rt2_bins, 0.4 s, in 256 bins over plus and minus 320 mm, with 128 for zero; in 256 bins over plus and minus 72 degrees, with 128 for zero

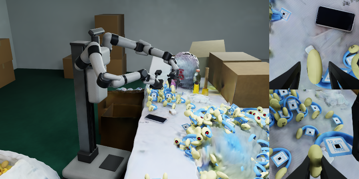R 472 102 201, 32 72 -61, 95 -25 20, 13. L 558 98 217, -1 -36 -93, -100 0 1, 43. Camera 881 -1586 820, -33 88 -34, 94 35 0

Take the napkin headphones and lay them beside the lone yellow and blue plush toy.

0 128 128 128 128 128 128 234 128 135 147 128 128 128 124
